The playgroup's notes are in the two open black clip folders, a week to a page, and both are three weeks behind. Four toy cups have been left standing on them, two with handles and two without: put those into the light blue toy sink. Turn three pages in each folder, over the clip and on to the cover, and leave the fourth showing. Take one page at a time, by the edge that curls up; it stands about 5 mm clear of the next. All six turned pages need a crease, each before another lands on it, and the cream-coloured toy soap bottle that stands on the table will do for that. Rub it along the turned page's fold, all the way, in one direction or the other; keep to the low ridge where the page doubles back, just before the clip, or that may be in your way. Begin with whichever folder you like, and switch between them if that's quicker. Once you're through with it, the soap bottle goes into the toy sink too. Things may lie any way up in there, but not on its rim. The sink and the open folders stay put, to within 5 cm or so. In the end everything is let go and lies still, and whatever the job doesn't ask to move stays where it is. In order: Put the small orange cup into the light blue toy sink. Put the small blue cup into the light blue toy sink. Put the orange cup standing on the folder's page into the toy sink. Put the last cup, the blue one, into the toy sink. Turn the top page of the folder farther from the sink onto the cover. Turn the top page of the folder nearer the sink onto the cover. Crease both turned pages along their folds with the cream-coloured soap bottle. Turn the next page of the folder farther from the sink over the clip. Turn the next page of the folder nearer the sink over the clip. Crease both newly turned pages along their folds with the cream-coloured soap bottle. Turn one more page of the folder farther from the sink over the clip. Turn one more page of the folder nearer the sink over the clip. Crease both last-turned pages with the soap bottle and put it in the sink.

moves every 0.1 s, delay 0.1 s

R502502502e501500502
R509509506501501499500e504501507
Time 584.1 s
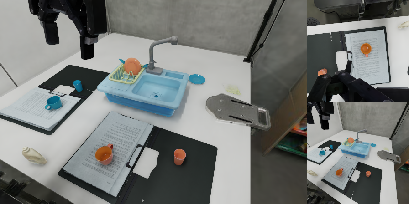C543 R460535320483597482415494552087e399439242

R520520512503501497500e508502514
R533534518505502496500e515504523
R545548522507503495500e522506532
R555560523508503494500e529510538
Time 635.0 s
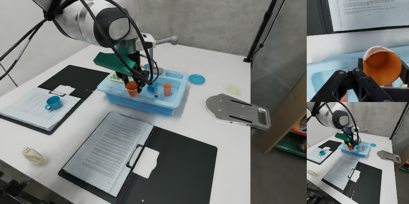C543 R479601381501600505412499547057e427471293

R521506536498495500490
R520506535497496500490
R520506533497497500490
R519510532497498500490
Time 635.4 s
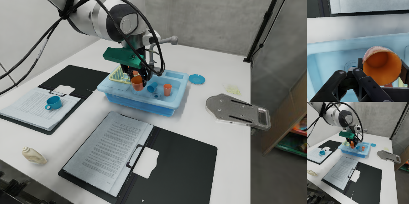C543 R483601389501600505410499545057e429478297

R519515531
R516524523
R513532515
R511537509
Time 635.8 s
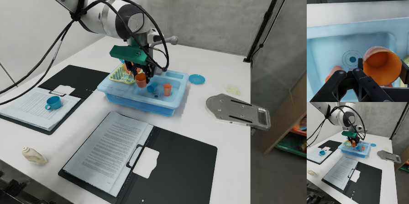C543 R486606397501600505410499544057e431487301

R509539505
R509539504
R509538505
R510533505
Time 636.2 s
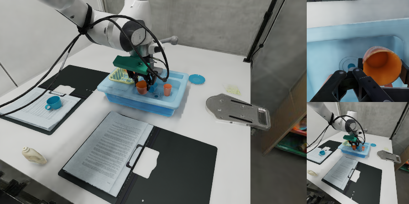C543 R486615397500600503410498544057e433494304

R510528505
R509519505
R509511505
R509505504500499499514
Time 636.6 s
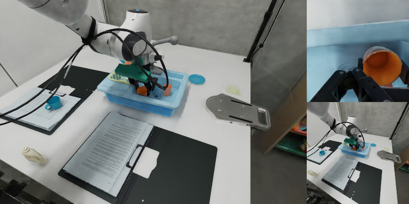C543 R486623398500600503410498544057e433500305

R509502504500499499511
R508502503500499499511
R507503502500500499505
R504504502
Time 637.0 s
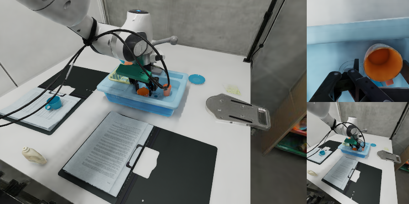C543 R487623398501600503410499543068e434501305

R503503501
R502502500
R502501499
R501499498
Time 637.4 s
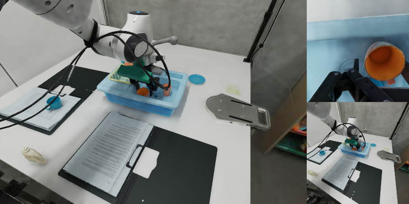C543 R488624399501600504410500543068e434502306

R500499498
R499498498
R498481499
R498463499
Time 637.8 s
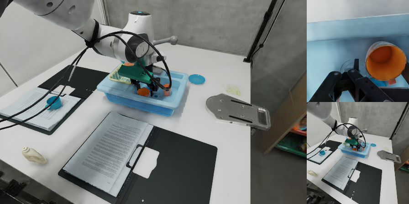C543 R489624399501600504410499543068e434502305

R498447498499500500520
R497435496499500500520
R496449494499500500517
R494468491499500500507
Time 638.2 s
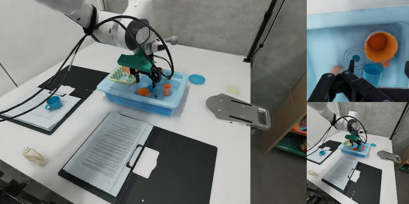C543 R490611401501600504410499544084e434498304

R492487488
R492499487
R492501488
R494499490
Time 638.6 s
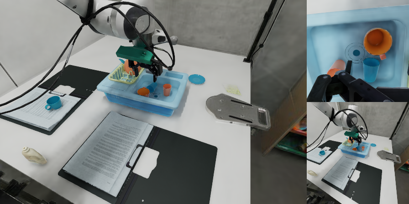C543 R490606401501600504410500544088e433493303

R495497492
R496498493
R496501494
R497503495
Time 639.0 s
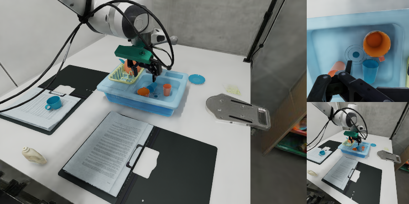C543 R489605399501600504410500544088e433491302

R499504497
R500503500
R502502501
R502501502
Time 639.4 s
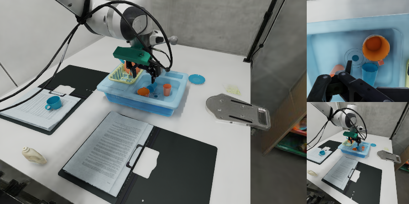C543 R488606398501600503410499544088e432490302

R502500502
R502500502
R501500502
R501500502
R501500503
R501500503
R501500503
R501501502
R501501502
R501502501
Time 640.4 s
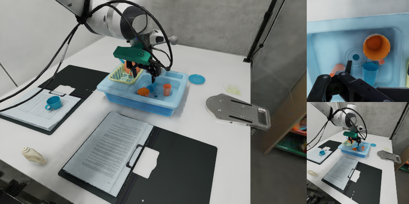C543 R488605398502600503410500543088e432490302

R500502501
R500502501
R500502501
R488503505500498501500e497500502
R454506513500494501500e484493506
R405508523500489500500e465482511
R352511525501483500500e444469512
R376507514501487500500e453469507
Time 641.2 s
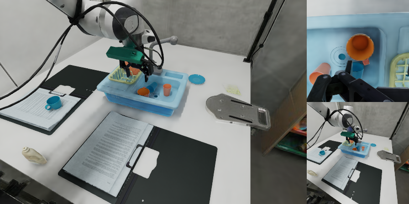C543 R475608404501600504407500538088e427490305

R354504497500484499500e443458501
R343500475500481499500e439450491
R385496469500485499500e455455487
R372496454500484500500e450451482
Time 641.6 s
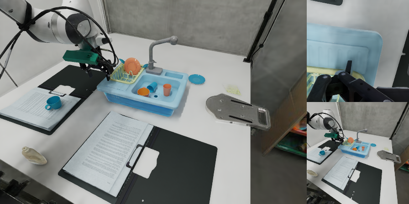C543 R429613411500600505402499521088e410484309

R376494442501483500500e451451476
R413493448501487500500e466459477
R420492444500488500500e469461476
R447490452500491499500e480467478
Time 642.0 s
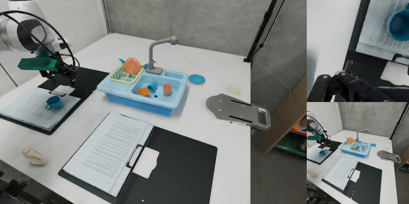C543 R392615401499600505400499506088e395476307

R472490463501494499500e490474481
R489489473501497500500
R500490481
R503490485
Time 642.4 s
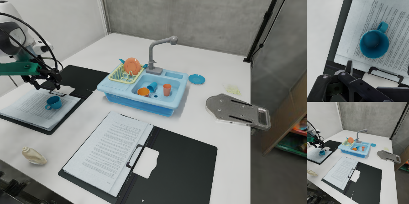C543 R381615394500600505400500500088e390472304

R503491487
R502492487
R501493487
R500496488
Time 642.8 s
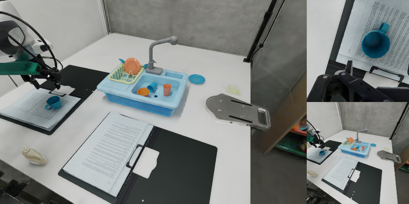C543 R382613394500600506400500500088e390471303

R498499491
R498501495
R498502498
R499503501
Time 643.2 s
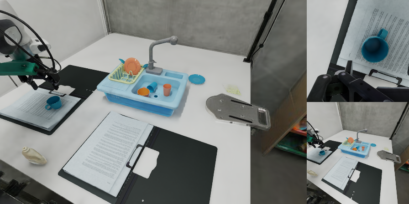C543 R382612390499600505400499500088e391468302

R500502503
R500502503
R500502503
R500502503
R500502503
R500502503
R500502503
R500502503
R500512503
R500523503
R500532502
R501538502
